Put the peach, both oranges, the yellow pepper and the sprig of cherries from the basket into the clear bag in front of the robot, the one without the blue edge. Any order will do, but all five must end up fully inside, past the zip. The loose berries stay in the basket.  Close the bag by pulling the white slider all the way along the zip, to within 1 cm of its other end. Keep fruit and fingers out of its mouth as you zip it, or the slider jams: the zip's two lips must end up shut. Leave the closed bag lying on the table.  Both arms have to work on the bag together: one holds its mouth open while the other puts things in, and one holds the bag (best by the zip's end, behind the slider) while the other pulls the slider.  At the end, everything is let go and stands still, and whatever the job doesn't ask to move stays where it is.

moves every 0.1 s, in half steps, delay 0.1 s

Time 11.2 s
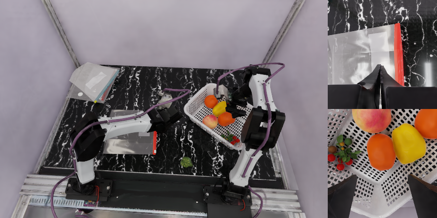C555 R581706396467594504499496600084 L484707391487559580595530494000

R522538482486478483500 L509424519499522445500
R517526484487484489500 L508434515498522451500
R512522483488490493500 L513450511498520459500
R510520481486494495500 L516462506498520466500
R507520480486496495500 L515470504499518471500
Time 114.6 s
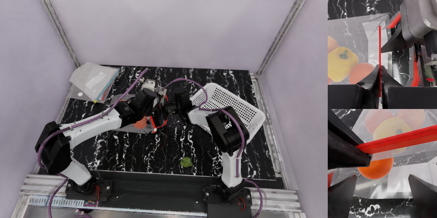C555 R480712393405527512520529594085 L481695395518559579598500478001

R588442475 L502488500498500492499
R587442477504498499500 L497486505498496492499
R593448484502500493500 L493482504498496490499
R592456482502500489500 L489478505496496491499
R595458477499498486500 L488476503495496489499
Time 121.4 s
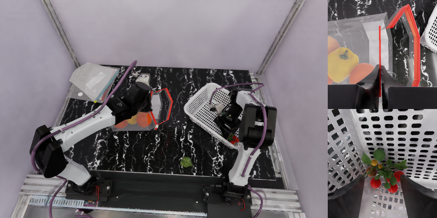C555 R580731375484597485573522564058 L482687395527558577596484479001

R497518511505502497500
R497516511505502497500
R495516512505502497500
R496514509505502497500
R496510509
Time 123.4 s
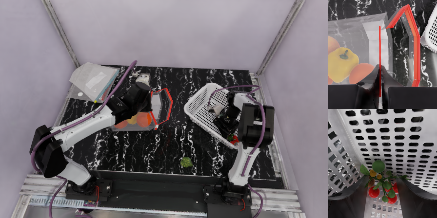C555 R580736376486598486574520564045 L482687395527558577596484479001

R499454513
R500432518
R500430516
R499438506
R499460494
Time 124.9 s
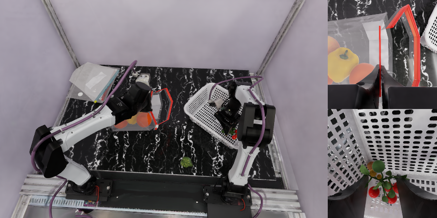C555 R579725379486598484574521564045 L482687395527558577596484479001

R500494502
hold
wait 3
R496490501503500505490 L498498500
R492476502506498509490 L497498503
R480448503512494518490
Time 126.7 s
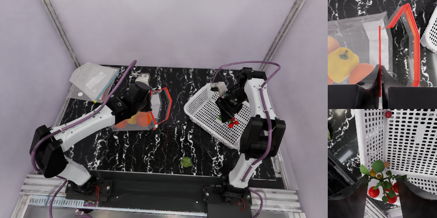C555 R567697382459591506561523576045 L482687395527558577596484479001

R402454522519486537490
R400450522522488538490
R402446528524492539490
R403446532524494539490
R400444537526494539490
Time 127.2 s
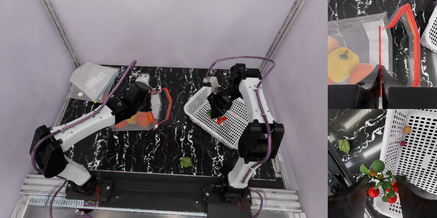C555 R551689383444582510550524583045 L482687395527558577596484479001

R398444539526494539490
R401444540526494539490
R401440542526494541490
R401438542526492541490
R401438542526492541490
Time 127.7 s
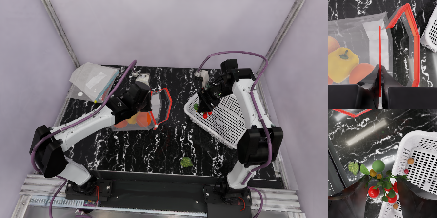C555 R535681387430570516542522588045 L482687395527558577596484479001

R399438541526492541490
R399436541529492542490
R402436538528490540490
R400448537526490541490
R398456537524490539490
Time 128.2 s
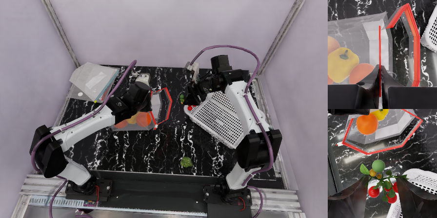C555 R518671391418554521534516593045 L482687395527558577596484479001

R404466536521490536490
R402472536521490536490
R400478538523490536490
R414490535520492530490
R420500534517492527490
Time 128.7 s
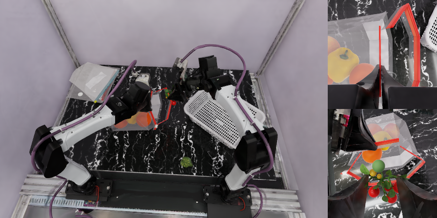C555 R501668394410538521527511596045 L482687395527558577596484479001

R426510536516494525490
R444544532511494520490
R459572526505496513490
R475592525504498509490
R483596523506498509490
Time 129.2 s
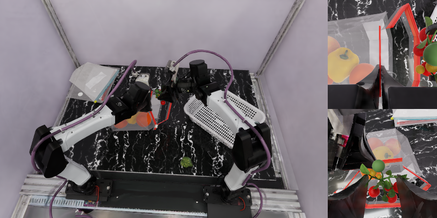C555 R493675397407530521525509596045 L482687395527558577596484479001

R484576520508498508490
R484578518508498506490 L500502500502500501499
R481578517508498508490 L500506500
R483568514508498506490 L500506500
R475580514505498505490 L498512500504500507499
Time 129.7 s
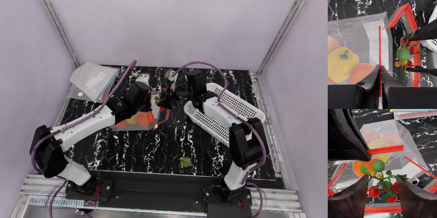C555 R493687398407529521524509597045 L482687395527558577596484479001

R467580518506498507490 L496520501505500511499
R454586521508498506490 L496528501506500515499
R447594521505500505490 L498538500505500519499
R446588523505502505490 L500544498505500521499
R445578521507502504490 L506546499503500522499
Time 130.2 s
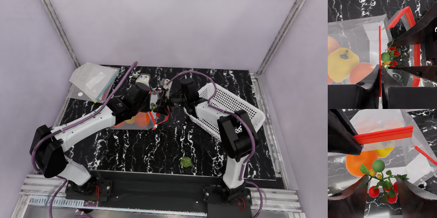C555 R486704400406530519523510597045 L480689396522558578597491480001

R453560518508502506490 L512540497504502516499
R463546515508502506490 L517532496502504510499
R472524511508500508490 L521522493
R482512511510500508490 L525514494501506496499
R486508510508500506518 L529514493501506494499
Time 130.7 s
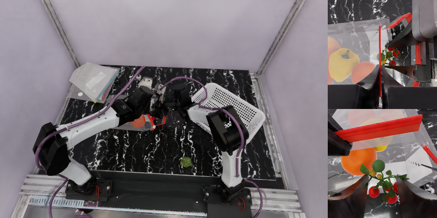C555 R481711401407530520524510597045 L477693396514559580598502481001

R488508509508500506518 L531514492499506494499
R487508507508500506517 L529514493499506494499
R490510509507500504500 L519516493497504497499
R494512508505500505500 L511516493
R495508505 L509510494
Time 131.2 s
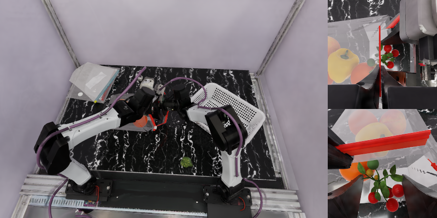C555 R479712402406528520523509597062 L480694397516557580598500481001

R496502501 L508506492
R501498498 L508504492498506499499
R505498497 L508502492498506499499
R523488492 L506502492
R541478490 L506500492
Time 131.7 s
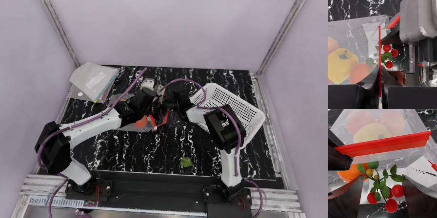C555 R479713402406526521523507597062 L480694397516557580598500481001

R564464485 L506496492497504497499
R585446484 L503490495497502495499
R580444491 L494488501
R587438495500506500500 L481482507499492496499
R593444494496508499500 L469478509499488496499
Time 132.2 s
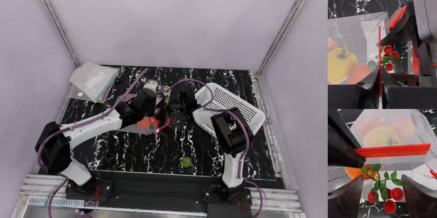C555 R486707397405525517520509598062 L485695394525559577596495473001

R594454488491508496500 L466474512499486496499
R594454481485508497500 L463468515501484494499
R592450472481506498500 L460458520502482493499
R580450458478502501500 L459452524504480493499
R581448452470502503491 L459446526506480490499
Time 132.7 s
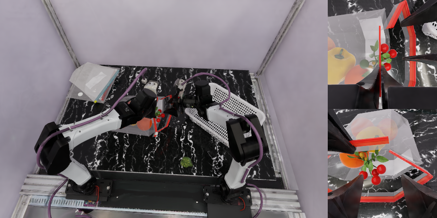C555 R502698399406525524528513595062 L487695392530561573595490470001

R583448451463504507491 L461442528505480488499
R562464458466502506493 L461446526508480490499
R555466462461502507492 L463448527508480492499
R548462468457504510493 L463452527509480494499
R555450470452506514488 L461456528507480496499
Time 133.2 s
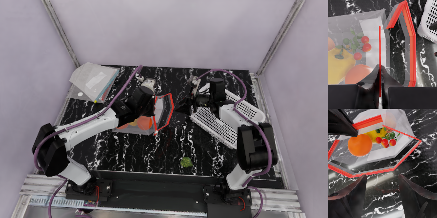C555 R515694395407527525533529590049 L486692392532561572594485471001

R562442475450510514492 L462458530507480496499
R561442473448510517488 L462458530510480498499
R552446467450508516493 L462460530510480498499
R541454463456506515495 L460460530510480500499
R533460465462504513500 L463462527510482500499
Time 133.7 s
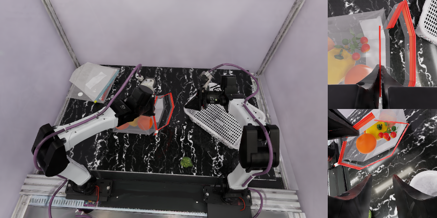C555 R525689394408529526538552576033 L486691392533561572594482472001

R527462469468502512500 L470474522509484502499
R524462472472502513500 L480488513507490504499
R523464476474502512500 L487502507503494505499
R519468477476502512500 L493508504501498506499
R520468479476502512500 L498508500
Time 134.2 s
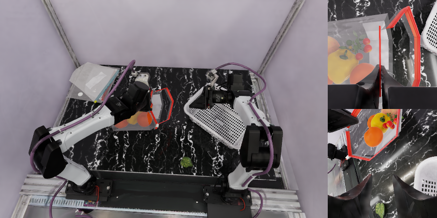C555 R530686392408530526540565565033 L482686395527557577596483479001

R520468481478502511500 L500508498
R516472482480500511500 L501508498
R510474483484498510500 L500508498
R506476482488498509500 L500508498
R504476483492498508500 L500508498
